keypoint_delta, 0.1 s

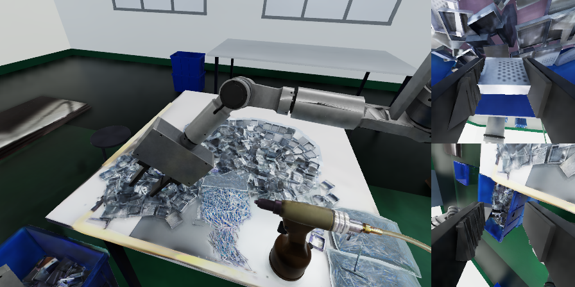R -154 362 328, -64 77 1, 77 64 1, 43. L -498 713 129, 30 91 -28, 51 10 86, 40. Base. Camera 624, 2 59 81, 100 -3 0

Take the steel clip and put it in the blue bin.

R500500500496498500503503500 L465512464480503473485498497 B500500501
